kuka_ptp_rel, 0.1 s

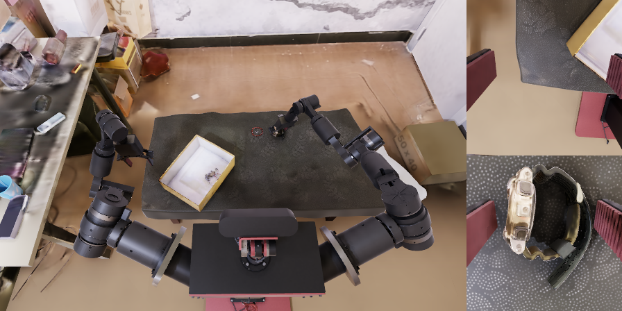R joints -39 75 72 -43 37 67 5, 694 -195 22, 30 10 -95, 32 -95 0, 76. L joints 50 71 -97 -112 -48 142 -50, 383 467 245, 2 -2 -100, 4 -100 2, 86. Camera -170 39 1327, 48 2 -88, -1 -100 -2

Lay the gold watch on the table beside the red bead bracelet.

R: PTP_REL {A1 -0.49, A2 -0.47, A3 -0.11, A4 -1.74, A5 0.16, A6 0.52, A7 0.79}
R: GRIP(85.6)
